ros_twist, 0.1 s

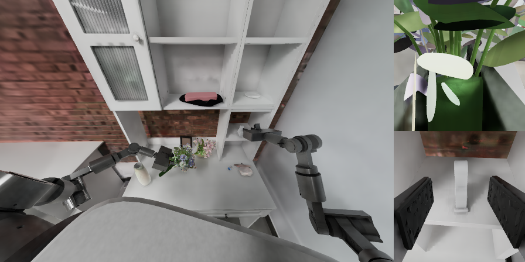R 713 -172 368, 85 32 -42, 35 -94 0, 47. L 473 225 176, 18 -86 -47, -95 -27 13, 16. Base. Head 14 37. Camera 54 14 803, 77 20 -60, 25 -97 0

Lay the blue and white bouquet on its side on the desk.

right_twist: {linear: {x: 0.000, y: 0.000, z: 0.000}, angular: {x: 0.00, y: 0.00, z: 0.00}}
right_gripper: {position: 0.047}
left_twist: {linear: {x: 0.029, y: -0.087, z: -0.226}, angular: {x: 0.73, y: 0.13, z: -0.20}}
left_gripper: {position: 0.001}
cmd_vel: {linear: {x: 0.000, y: 0.000}, angular: {z: 0.00}}
head: {pan: 0.00, tilt: 0.00}
